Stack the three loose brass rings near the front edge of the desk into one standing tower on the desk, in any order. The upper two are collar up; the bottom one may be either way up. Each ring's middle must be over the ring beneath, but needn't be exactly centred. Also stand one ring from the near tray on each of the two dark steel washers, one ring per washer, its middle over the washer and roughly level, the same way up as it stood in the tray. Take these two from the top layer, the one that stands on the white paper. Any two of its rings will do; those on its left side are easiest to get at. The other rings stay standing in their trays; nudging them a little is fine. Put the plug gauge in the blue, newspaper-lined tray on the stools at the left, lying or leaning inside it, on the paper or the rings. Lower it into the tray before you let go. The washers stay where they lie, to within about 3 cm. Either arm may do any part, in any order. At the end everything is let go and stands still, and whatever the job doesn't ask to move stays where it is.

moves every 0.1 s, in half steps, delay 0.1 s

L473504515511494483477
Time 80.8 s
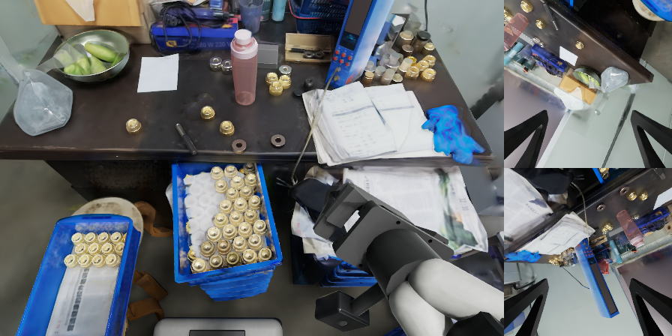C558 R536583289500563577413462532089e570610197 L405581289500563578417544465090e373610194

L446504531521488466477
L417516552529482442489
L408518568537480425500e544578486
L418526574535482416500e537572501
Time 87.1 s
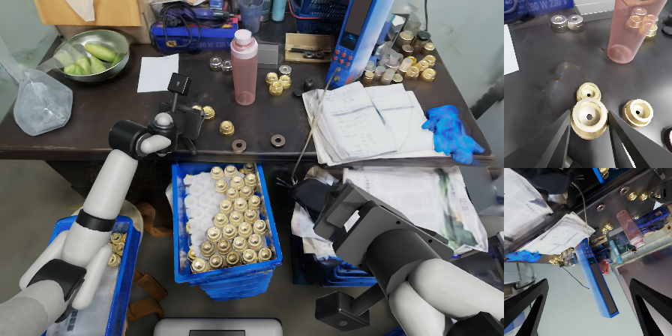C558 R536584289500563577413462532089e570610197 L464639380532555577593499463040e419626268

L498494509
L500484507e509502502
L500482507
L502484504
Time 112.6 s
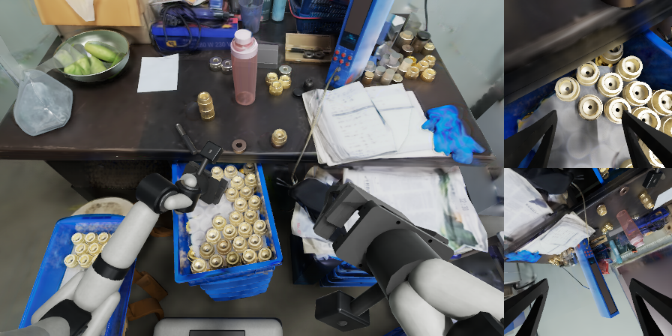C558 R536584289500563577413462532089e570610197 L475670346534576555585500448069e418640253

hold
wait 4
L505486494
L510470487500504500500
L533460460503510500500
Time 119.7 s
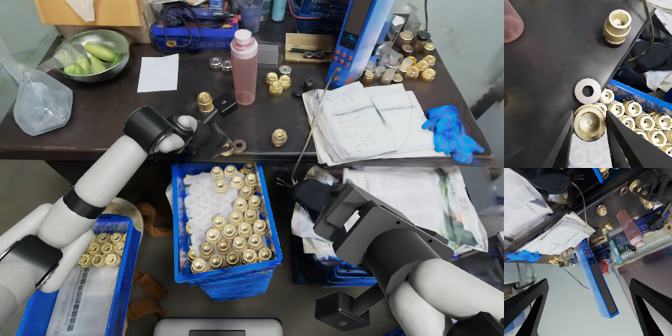C558 R536584289500563577413462532089e570610197 L485641357552577536557499418035e412611274

hold
hold
L510500507
L519502515
L527508523
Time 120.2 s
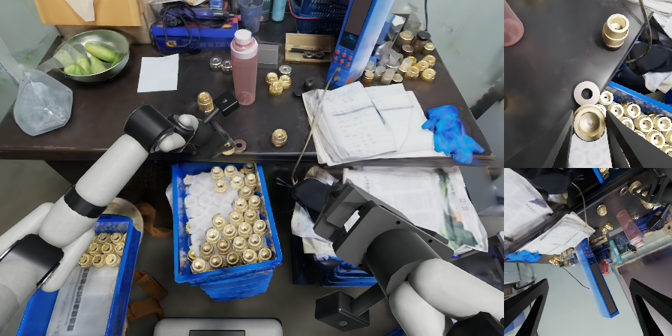C558 R536584289500563577413462532089e570610197 L486640358553577536557499418035e414611275

L532512524
L528518519
L525522514
L515526507
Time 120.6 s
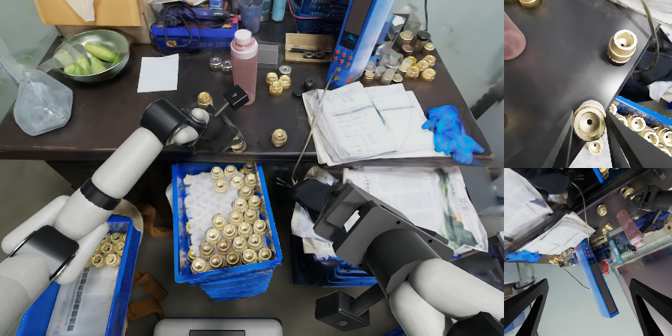C558 R536584289500563577413462532089e570610197 L491641363553576537558500419035e419609277

L506524502
L501516498
L502514497
L501514496
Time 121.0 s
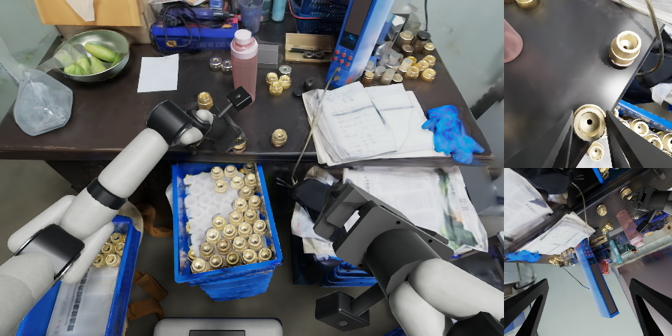C558 R536584289500563577413462532089e570610197 L492643364553576538558500419035e421609277

L501514496
L501514496
L501514496
L500508497
L498504499
L498504499
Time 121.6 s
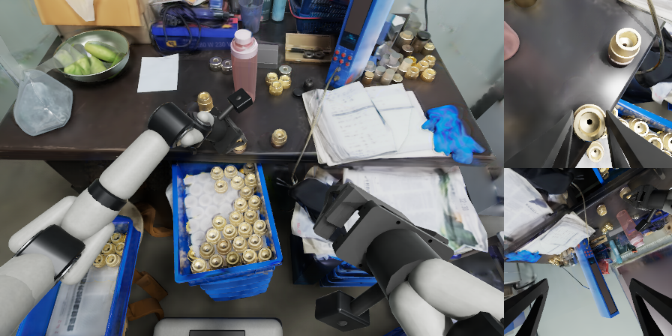C558 R536584289500563577413462532089e570610197 L493644364553576537558500418035e421609277

L500504500
hold
L498504499
L498504499
hold
hold
L498504499
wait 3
L498502499500500500537
L498502499500500500537
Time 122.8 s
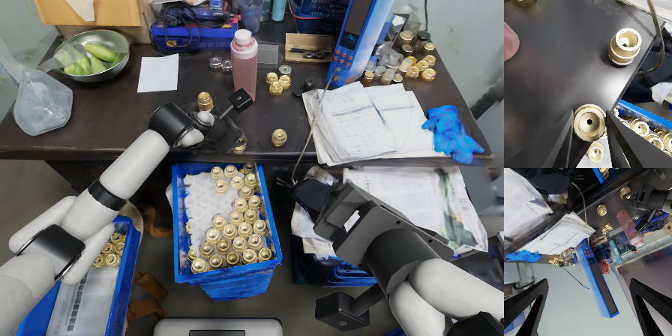C558 R536584289500563577413462532089e570610197 L493644364553576537558500418039e421609277

L500500500501500498527
L499496502501500498507
L499496502
L499496502
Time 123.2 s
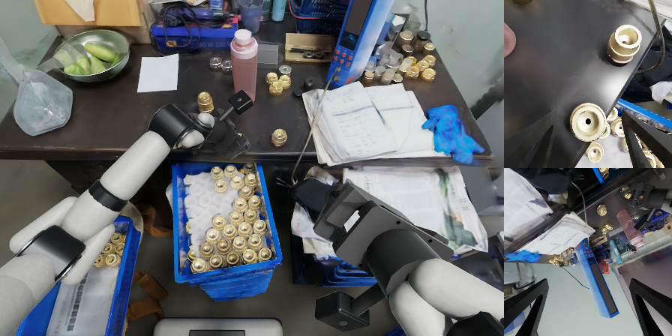C558 R536584289500563577413462532089e570610197 L493645364553577537557500418069e421610277

L499496502
L499480502
L498464499499502502500
L482460494494522511500
L465462490493538520500
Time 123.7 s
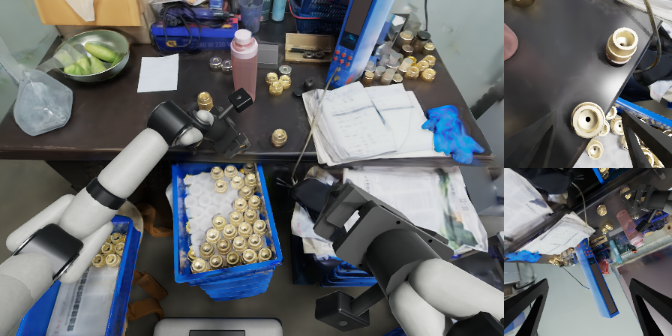C558 R536584289500563577413462532089e570610197 L493642363553578534554499416069e420606278

L443474499494546531500
L435480506495552536500
L441478508498554536500
L447476510502554537500
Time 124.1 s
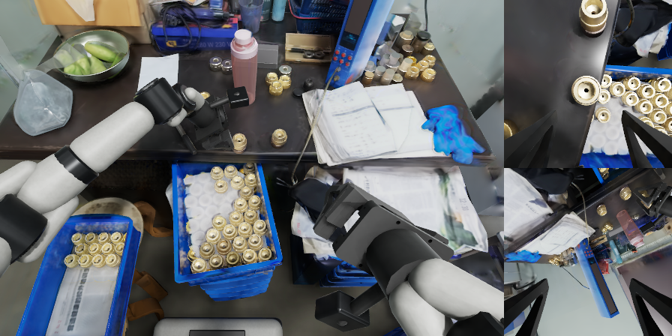C558 R536584289500563577413462532089e570610197 L484638360545589510520501402069e417587281

L454484508505556536500
L461490505506558535500
L466494502510558533500
L463496502513556533500
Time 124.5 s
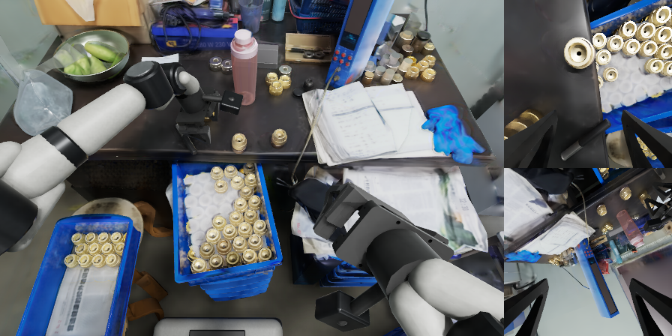C558 R536584289500563577413462532089e570610197 L474636362523597499477505403069e420577281

L455500503517556531500
L443502509521554529500
L437514510523552525500
L446518509524552521500
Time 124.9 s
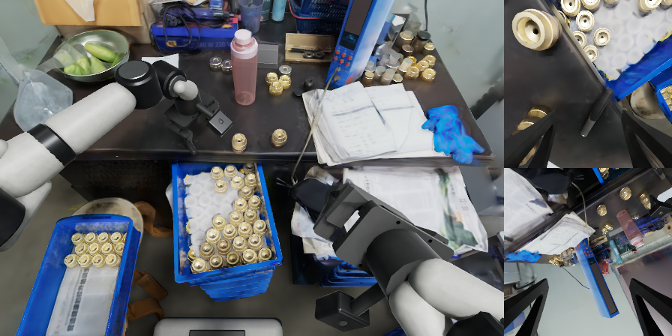C558 R536584289500563577413462532089e570610197 L464637362502600507438507422069e418575280

L459528504516532512500
L472538504506510505500
L489526501
L500514497
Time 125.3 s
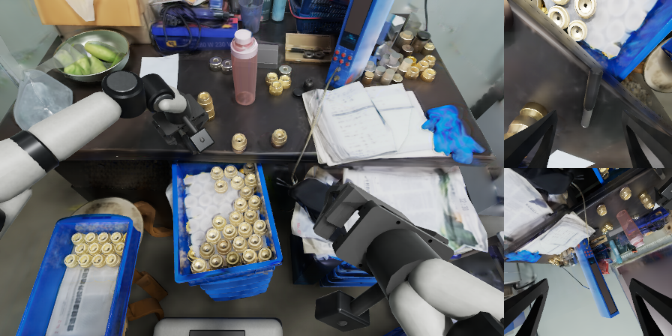C558 R536584289500563577413462532089e570610197 L457642363496599516424508436069e413575278

hold
L503500502
hold
L503498502
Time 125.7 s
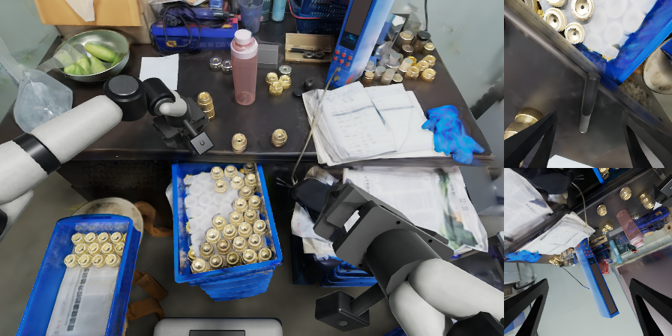C558 R536584289500563577413462532089e570610197 L457644362496599516424507436069e412576278

hold
hold
L499512504500500500468
L497526508500500500468
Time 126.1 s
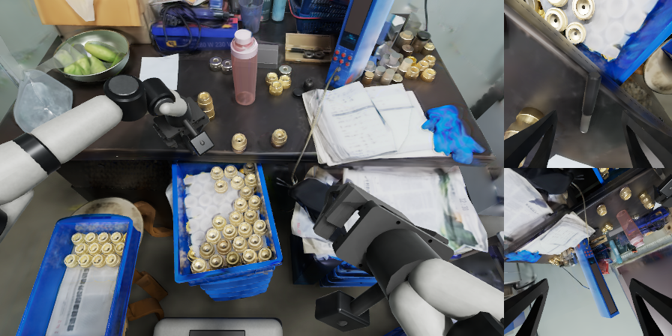C558 R536584289500563577413462532089e570610197 L457644363496599516424508436062e413576278

L498540506500500500482
L502548501
L503536500
L504526498
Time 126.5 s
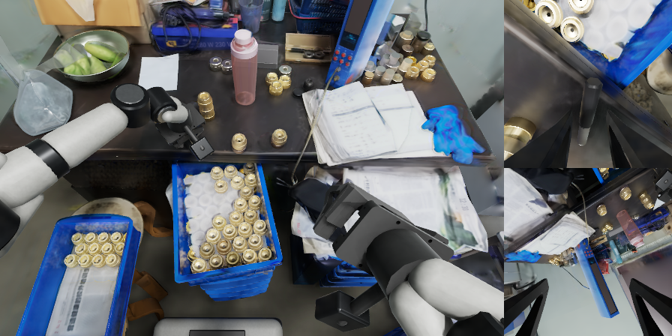C558 R536584289500563577413462532089e570610197 L456651364495598517424507436036e414579279

L503512500
L503506500
L503506500
L503506500
L504506498
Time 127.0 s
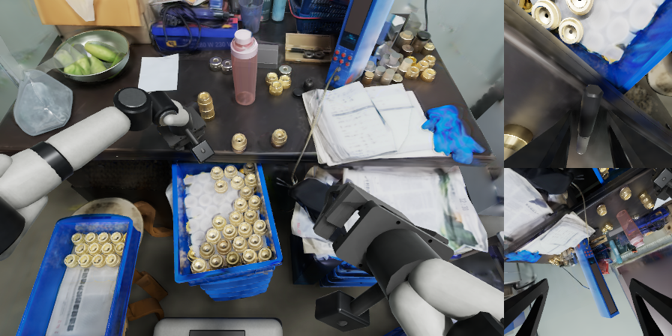C558 R536584289500563577413462532089e570610197 L456653364495598517423507436037e415580279

L504506498
L503504500
L501506498
L502506497500500497463
L501506498500500497463
L501502498498500499479
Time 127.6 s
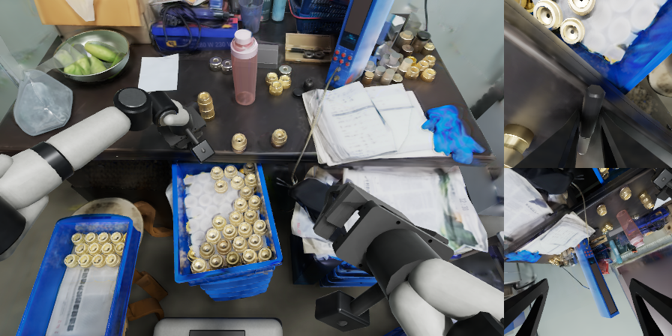C558 R536584289500563577413462532089e570610197 L456653364496598517424508436019e415580279

L500502497498500499485
L500504497498500499485
L500504497498500499485
L500482497499498502490
L497462498
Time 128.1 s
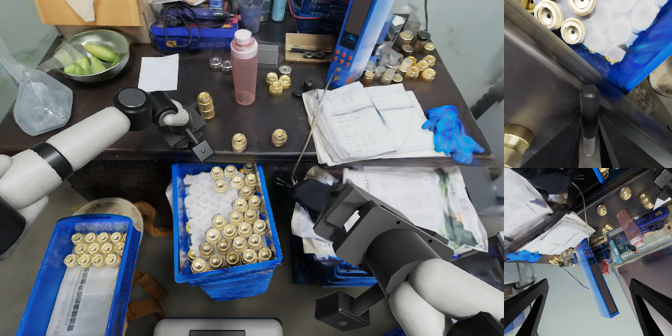C558 R536584289500563577413462532089e570610197 L456653364497599517424508436016e414580279

L475446471498484499490
L449438448498472499490
L414466424496458499490
L397492414494448498490
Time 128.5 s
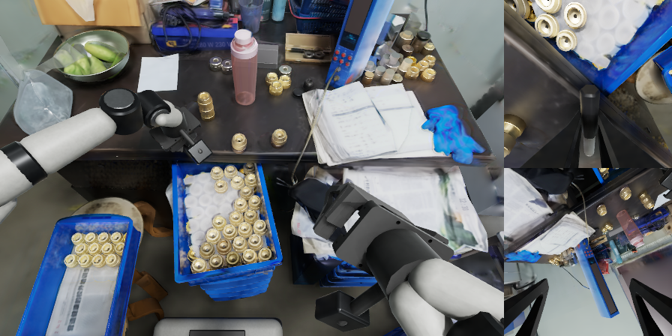C558 R536584289500563577413462532089e570610197 L453646355497599513432508427017e404576274

L399516405492444494490e403486433
L408522409494440491490e414498431
L415530410495434486490
L415536407494432488490
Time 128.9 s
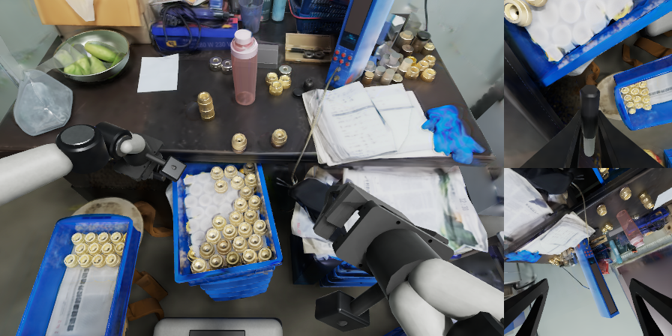C558 R536584289500563577413462532089e570610197 L435651336499600506468506405017e387573262

L417540408496432489490
L421542412497432488490
L425544414500434487490
L425544417501432488490
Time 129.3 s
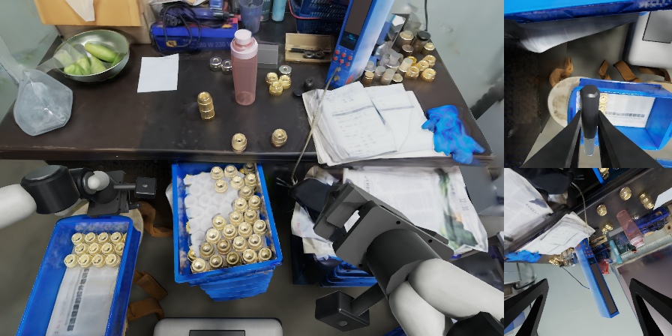C558 R536584289500563577413462532089e570610197 L420661317507600504517503401017e376574249

L423548416501432488490e453518423
L423554410501434488490e461506422
L417564401503434490490
L420566401503434490490
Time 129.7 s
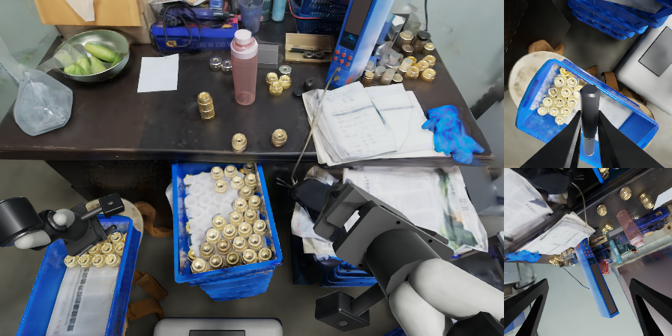C558 R536584289500563577413462532089e570610197 L406671301513598513562502421017e368576235

L421562409506438492490
L421564412508442493490
L417570414505448496490
L420570416504454498490
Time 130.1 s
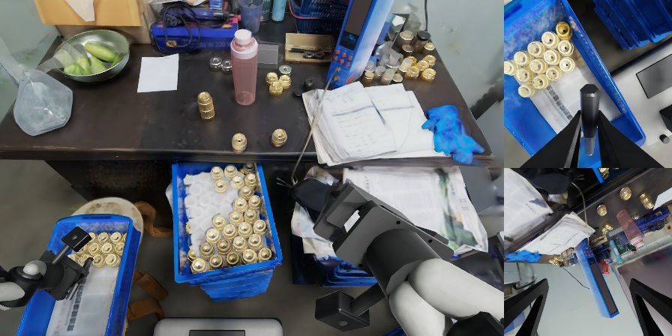C558 R536584289500563577413462532089e570610197 L393685283513596523589499454016e366572225

L442558438506466499490
L457546452503476500490
L477520480503488500490
L488502499
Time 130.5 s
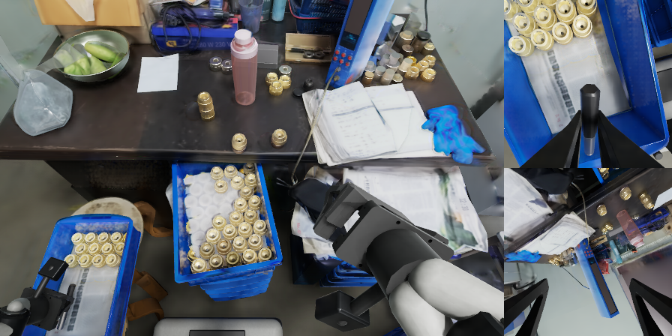C558 R536584289500563577413462532089e570610197 L382697270509596528597499474017e365574224

L497494508
L498494509
L498494509
L497494508
L498496506
L498498503
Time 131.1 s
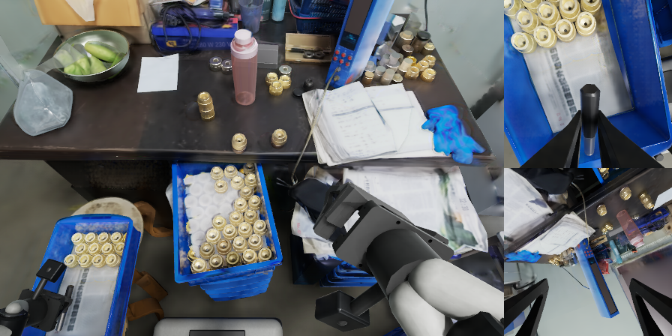C558 R536584289500563577413462532089e570610197 L382698270508596528597499475017e365574224

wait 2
L496516505492500501490
L494534508485502503490
L495560514470504507490
L501578508454502510490
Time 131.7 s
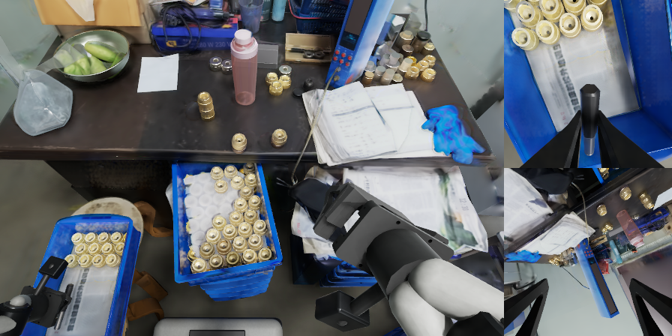C558 R536584289500563577413462532089e570610197 L379702271505598520597501475016e366579226

L510590510450502509490
L518598509448504508490
L521592509470504502490
L525584507490502497490
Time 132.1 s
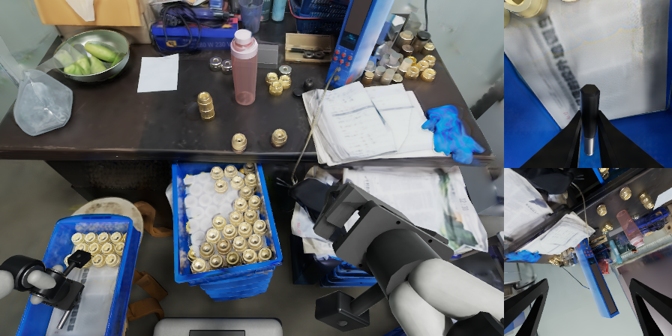C558 R536584289500563577413462532089e570610197 L376719273495599487597502474016e370601235

L518562496e523560500
L506544495e516544495
L509524492
L509512492
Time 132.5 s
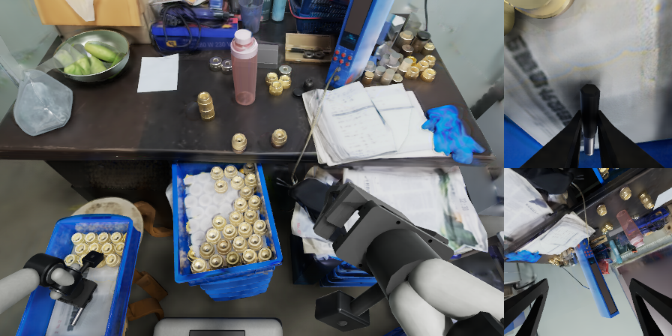C558 R536584289500563577413462532089e570610197 L378729274496599485596500473017e374612238

L504504495
L501502496
L501502496
L501502496
L501502496
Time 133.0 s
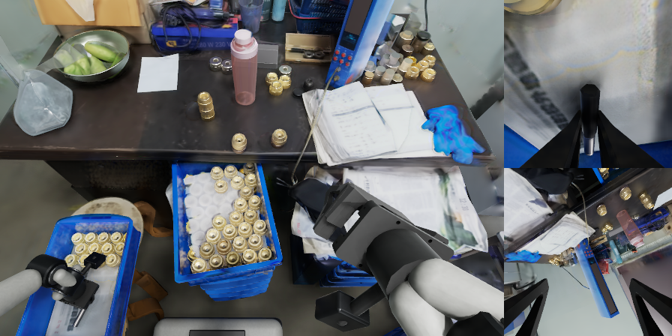C558 R536584289500563577413462532089e570610197 L378730273496599485596500473017e375613238

hold
hold
hold
hold
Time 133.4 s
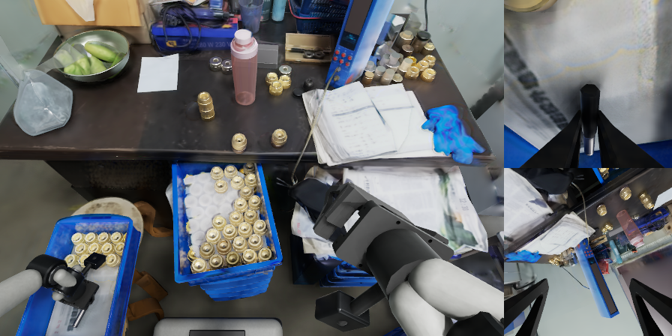C558 R536584289500563577413462532089e570610197 L378730273496599484596499473017e375613238

hold
L500500500500500500530
L500500500500500500530
L500500500500500500524
L500500500500500500505
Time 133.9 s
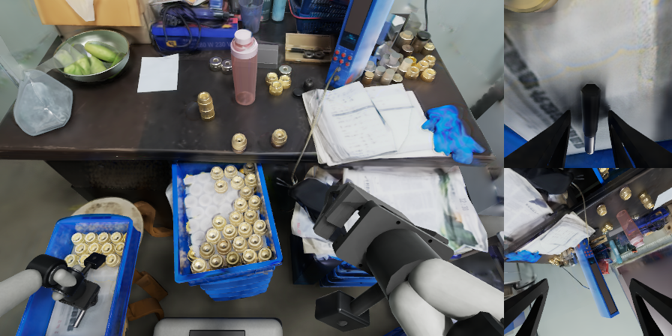C558 R536584289500563577413462532089e570610197 L378730273496599484596499473042e375613237

hold
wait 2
L500482500507500498500
L500464500512500497500
L496430502529500495500
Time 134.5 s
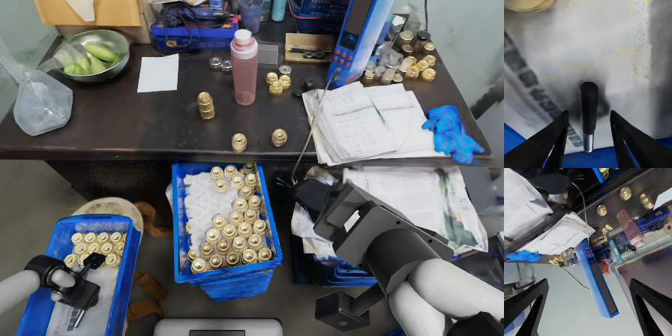C558 R536584289500563577413462532089e570610197 L379728273498599487596499473045e373610236

L493408500543500490500
L484392491549498489500
L477386487550498491500
L483408487536498492500
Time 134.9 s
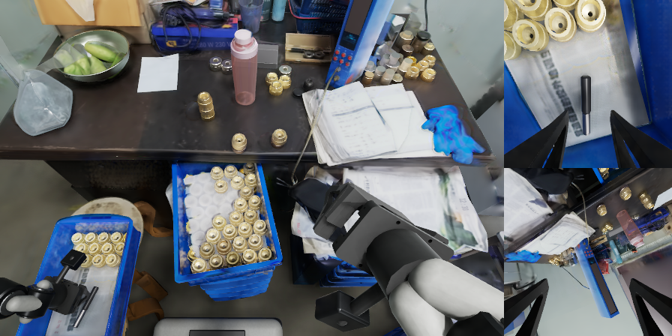C558 R536584289500563577413462532089e570610197 L380709276507598520596499473045e365590228

L487432490521498496500
L498464496510500497500
L507484500
L503494502
